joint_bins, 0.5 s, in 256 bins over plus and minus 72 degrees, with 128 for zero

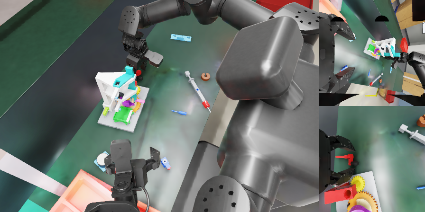R joints -88 -28 117 -48 32 -56 46, 531 -264 16, 8 -15 -99, 3 99 -15, 72. L joints -58 101 -73 -154 77 31 1, 296 137 191, 40 -58 -71, -82 -57 0, 108. Camera 101 321 886, 25 -46 -85, -88 -47 0

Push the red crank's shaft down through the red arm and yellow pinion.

128 128 128 128 128 128 128 54 128 128 128 128 128 128 128 255
